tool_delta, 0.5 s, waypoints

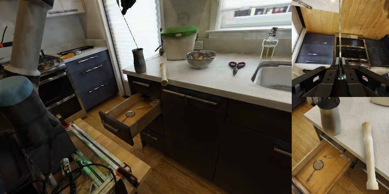R -131 -23 1032, -59 73 35, -51 0 -86, 4. Camera 367, -7 51 86, 99 14 0

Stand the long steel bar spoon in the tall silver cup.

R623505571501485500496
